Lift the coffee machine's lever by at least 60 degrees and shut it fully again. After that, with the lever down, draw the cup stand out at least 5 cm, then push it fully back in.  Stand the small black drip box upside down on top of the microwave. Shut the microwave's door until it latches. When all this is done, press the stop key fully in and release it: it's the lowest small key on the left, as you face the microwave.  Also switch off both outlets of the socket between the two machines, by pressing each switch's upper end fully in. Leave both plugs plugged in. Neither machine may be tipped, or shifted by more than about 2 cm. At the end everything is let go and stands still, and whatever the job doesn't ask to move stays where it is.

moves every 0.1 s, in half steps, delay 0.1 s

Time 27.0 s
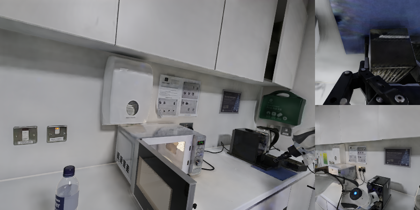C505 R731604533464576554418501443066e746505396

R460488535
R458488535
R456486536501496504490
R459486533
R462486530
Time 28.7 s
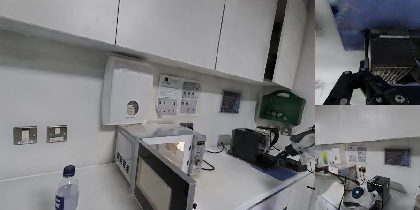C505 R729604536463575555418501443066e746506398

R444472539505494509490
R445472536505494507490
R446472533503494507490
R446472533503494507490
R446472533503494507490
R446472533503494507490
R446472533503494507490
R446472533503494507490
R446472533503494507490
R470484518502496506490
R494496502501500502490
R494496500
R494496502501500502522
R494496502501500502522
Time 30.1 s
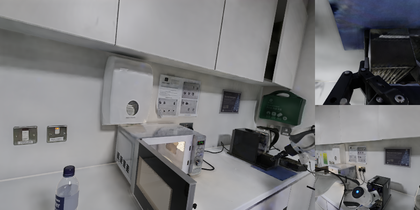C505 R728604537463575555418501443066e746506399

R494496502501500502522
R495494504501500502515
R496492506503500501505
R496492506
R496492506
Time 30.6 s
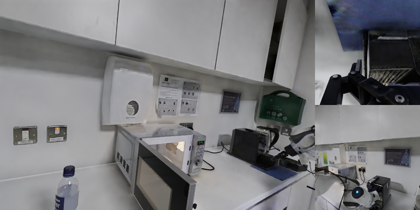C505 R728604536463575554418501443088e746506399

R498492505
R500494504
R500496504
R501498502
R499498503
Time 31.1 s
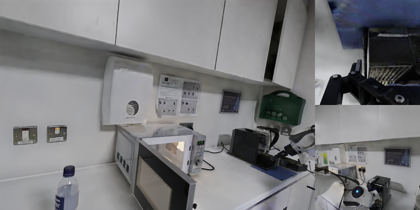C505 R728603537463575555418501443088e746506398

R511478485
R522458468
R546448459500498500495
R563452452499498503495
R570462454
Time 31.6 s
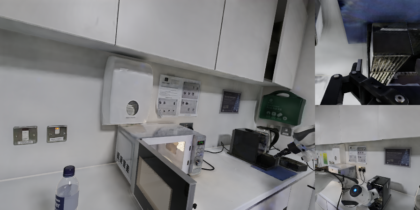C505 R732597534464574557417502445084e746505393

R578476470502492506490
R582486486505490507490
R585494499505490509493
R563502502503490507500
R566508505503490507491
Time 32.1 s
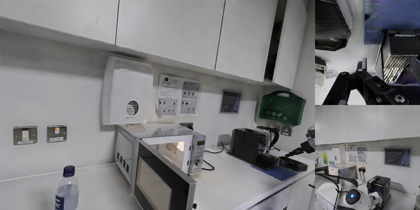C505 R748592530462571559417502444072e748508384

R569510508502488506491
R582512512504488505493
R563512512501490504500
R568514515504490505490
R571516518504490505490
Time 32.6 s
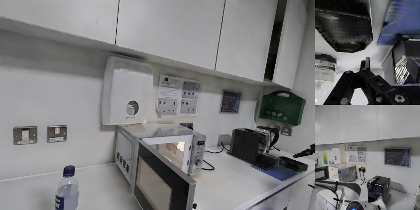C505 R762591530458567561418501443063e754515383

R584518519504490505490
R567516517501490504500
R570520520502490506488
R573522523502488506488
R583524526503488503491
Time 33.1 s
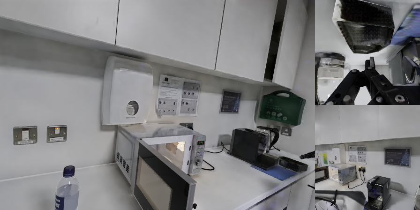C505 R776592531454562563419500441045e761524384

R569522523503490501500
R561524524501490502489
R551522521501492502489
R548520520500492500492
R543518518497492499500
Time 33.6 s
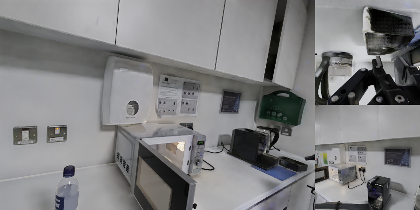C505 R788594534450557565421500439029e766532388

R535516514497492499500
R529514515497492497500
R524514512496492495500
R523514510496492495500
R521512509494492496500
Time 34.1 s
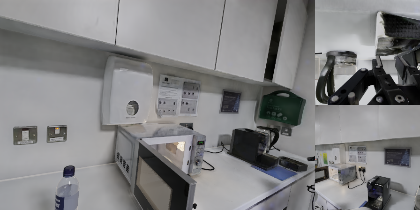C505 R793595535448555566421500438029e768538391

R523512509494492496500
R516512509494494496500
R511512506493494494500
R504510505493494494500
R501510504493494494500
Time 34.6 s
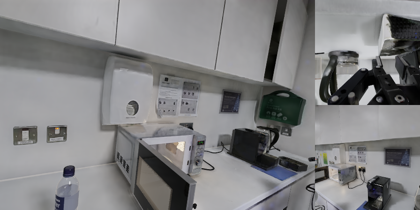C505 R796596536447554566422499438029e769540393

R501508504493494492500
R501508504493494492500
R501506504493494494500
R503504501496496495500
R504502499
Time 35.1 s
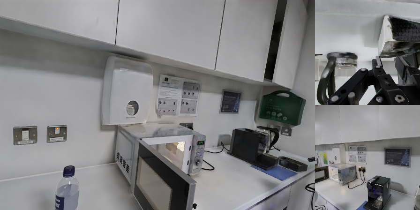C505 R796597537447555564423499436029e769540394

R502500495
R502500493
R500500494
R500500494
R498498494
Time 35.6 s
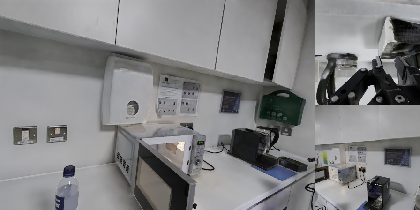C505 R797597537447556563423500436029e769540395

R497498497
R497500497
R497500497
R495502498
R495502498
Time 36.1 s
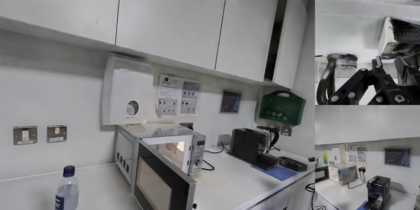C505 R797597537447557563424500436029e769539395

R496500500
hold
hold
hold
hold
hold
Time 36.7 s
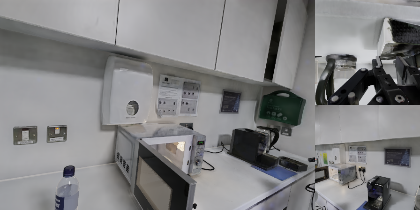C505 R797597536447557562424500435029e769539395

hold
R501496502
R501496502
R482512520
R468524534500504500500
R467526536
R466532541
R473534540
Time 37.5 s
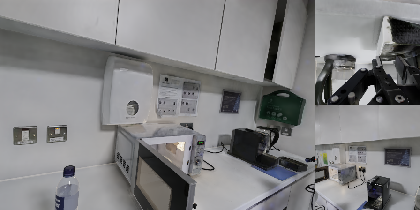C505 R793599539447557563423501436029e769539396

R478534538
R482532537
R486528535
R489524532
R492522531
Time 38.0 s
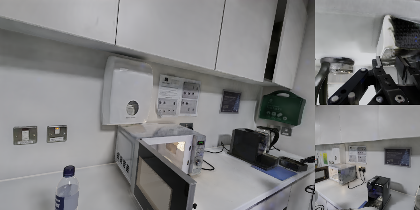C505 R788603543448558563424501435029e769540398

R494522528
R494522528500504504500
R492524529500504504500
R494520528500504504500
R497518525500504504500
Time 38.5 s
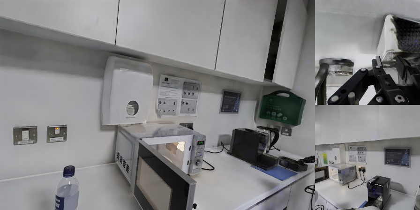C505 R786605545448558563424501435029e769540400

R500514522
R503512518
R503512518
R503512518
R504512516
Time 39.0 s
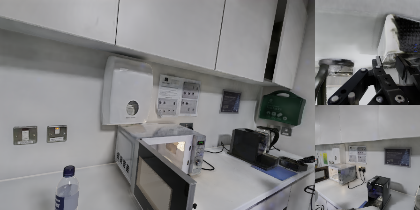C505 R786606546448558563423501436029e769541401

R505508513
R506504510
R507500506
R504498500
hold
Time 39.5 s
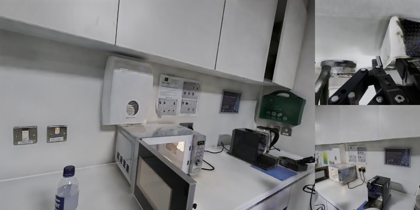C505 R786607548448557564422500437029e770543402

hold
R499500496
R497500497
R497500497
R497500497
R497500497
R497500497
R497500497
R497500497
R497500497
R497500497
R499500496
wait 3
R499498498500500500470
R499498498500500500470
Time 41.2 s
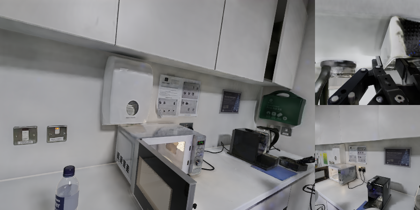C505 R786607548448557563423500437028e770543402

R501500497500500500474
R502500499500500500484
R501502497500500500493
R502502499500500500494
R502502499500500500494
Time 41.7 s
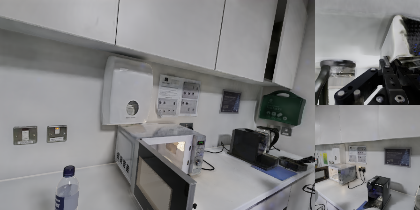C505 R786607548448557563423500437006e770543402

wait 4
R502484499
R502468499
R502446499
R500426500
R498410501
R496404501
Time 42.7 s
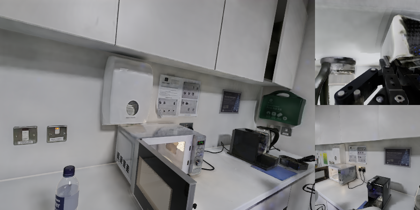C505 R786603548447556563423500436006e770543401

R496424501
R494446502
R495466504
R493476505
R493478505
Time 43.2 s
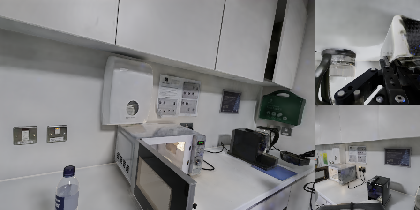C505 R787595547448558563423500436006e769539400

R493478505
R493478505
R495482504
R498488501
R500494500
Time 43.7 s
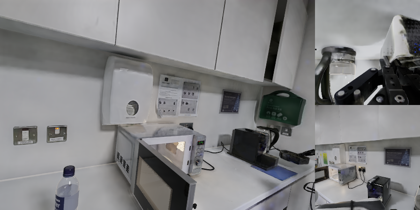C505 R786593548448557563423500436006e768538400

hold
hold
hold
R500504500
R500504500
R500504500
R500504500
R500504500
R500504500
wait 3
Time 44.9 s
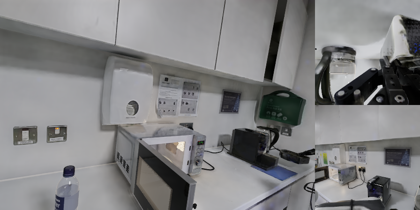C505 R786592548448557563423499437006e768537400

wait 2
R486478486494502500494
R474454471486502503494
R455418449474504504494
R442388428465504503494
R432378411456506502494
R425382400451510501494
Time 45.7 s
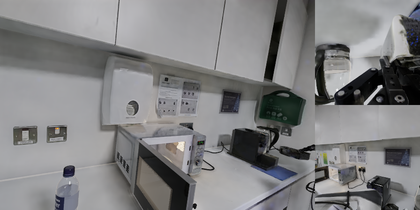C505 R780581543445560558423489438006e764530397

R420400391445514502494
R419416388443518502494
R425440394448520503494
R433458404453522501494
R443472417460520500494
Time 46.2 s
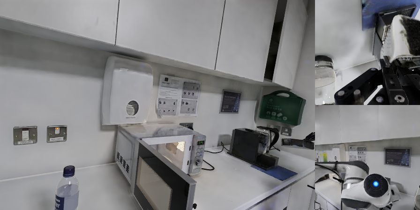C505 R765561526445572541420468449006e751511390

R444478421462520502494
R445478423463522504494
R449478429465520505494
R448476430465520503494
R444474432465520503494
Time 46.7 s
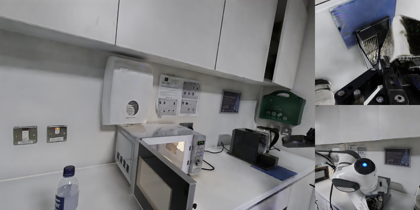C505 R754556512446579529417455467006e739501384

R444474438467520504494
R439474440465518505494
R433474442465518505494
R435474448467516504494
R430472452465514505494
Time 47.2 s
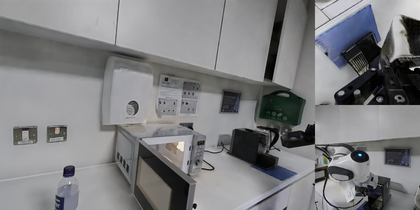C505 R742552500445582517417447486006e730496381

R425472456465514505494
R427472459466512507494
R423474465466512507494
R418474469466510507494
R417474474466508507494
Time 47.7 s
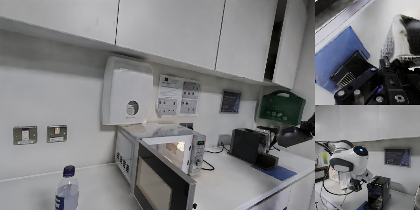C505 R727548493442581502419442503006e724493381

R413476480466506507494
R413478484466506507494
R410478489466504507494
R434480495474502504494
R433478498475502503494
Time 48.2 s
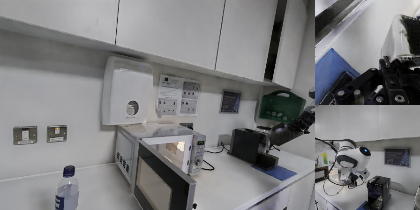C505 R710546489437576486423439518006e720491385

R427474500474500504494
R416468500471500507494
R434472502476500505494
R433474504475500503494
R429472504474500504494
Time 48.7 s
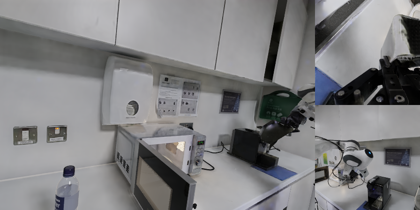C505 R695544489434570473425439527006e715489392

R417468502470500505494
R435472503475500503494
R435474503474500504494
R430474503472500504494
R420470503469500508494
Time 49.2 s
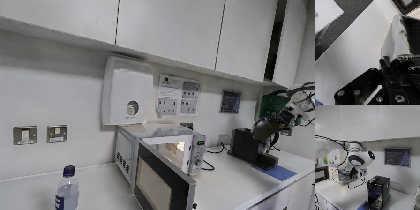C505 R680542489431561462428441536006e709487400

R438474505475500503494
R436476505475498503494
R430474503472498504494
R420470503468498506494
R437474503475498503494
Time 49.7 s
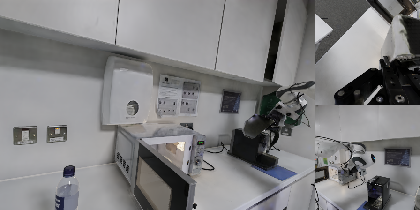C505 R666539489428549451431444546006e701487408

R433478504475498501494
R428474502473498502494
R417468502468498506494
R434472500475498503494
R430476501475496501494
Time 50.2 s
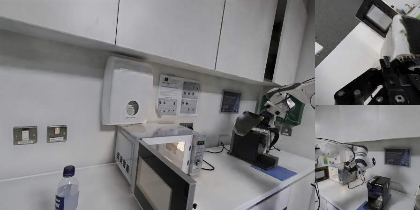C505 R651537489426536444434449555006e692488416

R425474499473496502494
R414470499468496506494
R430474497475496503494
R428476497474496504494
R424472497472496504494
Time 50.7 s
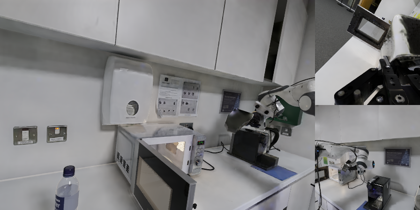C505 R636536490425523438435455562006e684491422

R415466496468496506494
R434472495474494504494
R430474495474494504494
R425472494472494504494
R415468496468494506494
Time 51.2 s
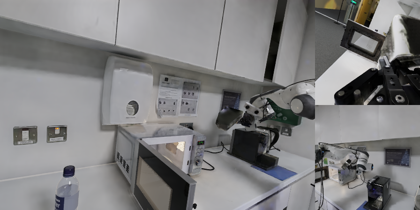C505 R622534490425508435437463568006e678493426

R433472493474494504494
R430478495472494504494
R426480498470494505494
R418478499467492508494
R413488501463490510494
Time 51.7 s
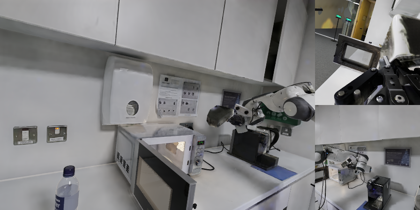C505 R607532491425493434438472573006e671497430

R410496505461490511494
R417502508463490510494
R424508514463488510494
R427510517463488510494
R435508521465488509494
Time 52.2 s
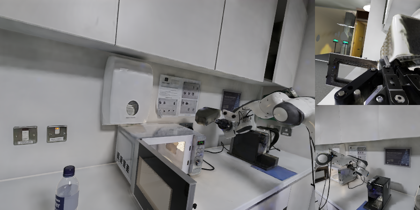C505 R589535493428473437438485577006e662504435

R433514521465486509494
R436514522466486511494
R440514521468484510494
R459504516478486509494
R466500513481486507494
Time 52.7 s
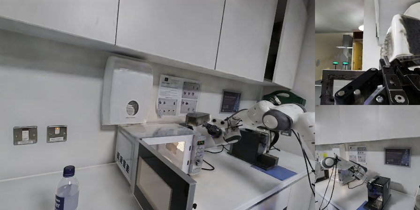C505 R575542497432455442436498577006e655513442

R473492513483488506494
R474486510483488506494
R475486507485490506494
R479486506488490507494
R481484505490490506494
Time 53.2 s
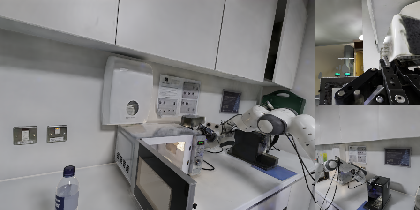C505 R569546499435447446434504575006e651520446

R483482506491490504494
R485482506491490504494
R484482504493492503494
R486480503493492503494
R490478502494492502494
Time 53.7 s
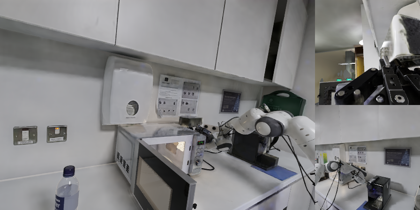C505 R566548500437443448433506574006e650523448

R494476500496494501494
R498474501499494503494
R498472501499494503494
R497472499498494501494
R499476498
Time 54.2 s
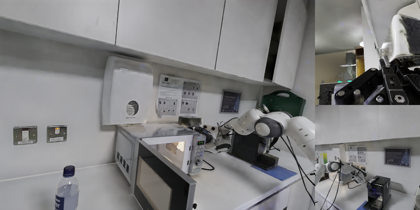C505 R566548501438442448432506573006e650524449

R499484496
R501490497
R501494497
R501496497
R501498497
